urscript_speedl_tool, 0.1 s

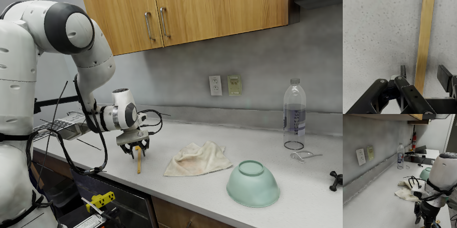R -246 481 877, -3 98 17, -99 -1 -15, 50. Camera 506, -6 32 94, 98 17 0

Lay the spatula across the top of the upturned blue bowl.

speedl(in_tool([0.012, 0.001, 0.018, 0.01, -0.01, -0.03]), a=5)
rq_move(109)
